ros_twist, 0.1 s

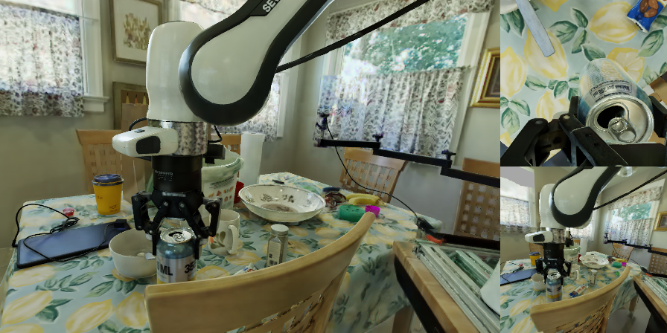R 594 75 144, -1 0 -100, -99 -10 1, 66. Camera 424 453 384, 15 -97 -21, -98 -17 7

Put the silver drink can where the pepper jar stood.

twist: {linear: {x: -0.052, y: -0.130, z: 0.076}, angular: {x: 0.00, y: 0.00, z: 0.00}}
gripper: {position: 0.066}
